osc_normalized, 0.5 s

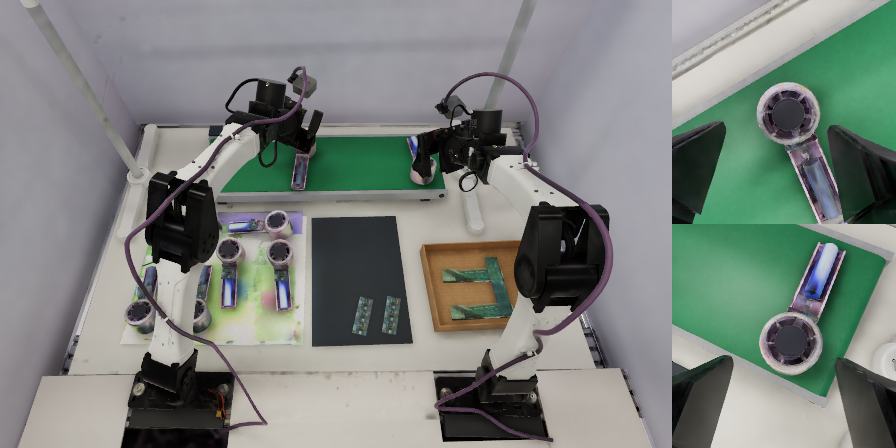R 510 -223 134, 70 40 -60, 45 -89 -7, 82. L 588 108 133, 73 -35 -59, -47 -88 -7, 83. Camera -113 9 851, 52 0 -86, 2 -100 2

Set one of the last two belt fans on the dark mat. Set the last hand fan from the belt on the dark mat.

[0.064, 0.017, -0.130, 0.000, -0.002, 0.027, -0.93, 0.058, -0.054, -0.139, -0.007, 0.012, 0.026, -0.94]
